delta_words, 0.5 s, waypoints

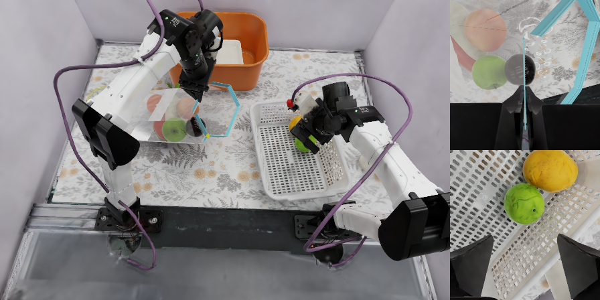R 291 721 427, -17 87 46, 64 -26 73, 78. L -59 606 481, 14 95 29, 94 -4 -33, 1. Camera 853, 2 89 46, 100 -2 0

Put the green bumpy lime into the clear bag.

R right 6 down 10 near 10 tipnear 2 tipright 1 open 1 L right 0 close 1
